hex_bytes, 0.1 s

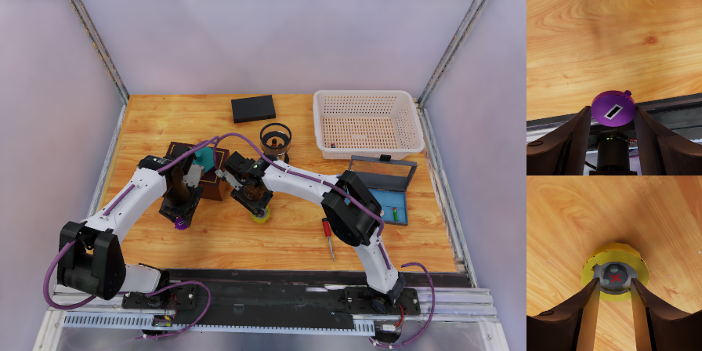R -31 934 427, -19 97 14, 60 0 80, 29. L -245 875 369, 2 100 8, 96 1 -28, 41. Camera 976, -1 86 50, 100 2 0

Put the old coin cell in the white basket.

7F87FE81A800800800A9E800800800800800800FFF
